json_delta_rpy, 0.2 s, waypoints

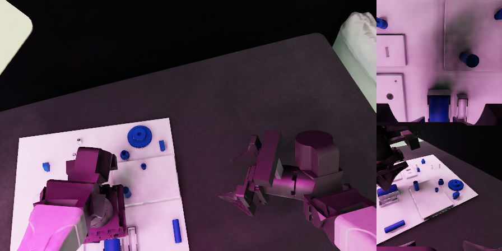R 335 -159 108, 56 72 -42, 79 -61 0, 73. L 313 112 53, 13 -3 -99, -16 -99 1, 43. Camera 158 -2 769, 44 -15 -89, -32 -95 1

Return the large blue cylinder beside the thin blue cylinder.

{"right": {"rotation": {"roll": 0.0, "pitch": 0.0, "yaw": -0.1}, "grip": 1.00}, "left": {"position": {"x": 0.4, "y": -0.1, "z": -14.8}, "rotation": {"roll": 0.5, "pitch": 1.6, "yaw": -0.5}}}
